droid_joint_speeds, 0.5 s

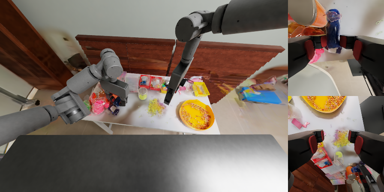R joints 24 96 130 58 142 -67 -14, 525 -197 174, 0 -1 -100, -82 58 0, 106. L joints -139 -102 148 -80 -30 119 -43, 534 218 68, 7 14 -99, -41 -90 -16, 27. Torso joints 526. Base. Head 0 55. Camera 138 2 738, 57 0 -82, 0 -100 0

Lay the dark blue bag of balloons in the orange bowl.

[-0.03, 0.27, 0.34, -0.35, -0.01, -0.22, -0.35, 0.00, -0.35, -0.06, -0.02, -0.07, -0.44, 0.13, 0.13, 0.83, 0.000, 0.000, 0.000, 0.004, 0.00, 0.00]
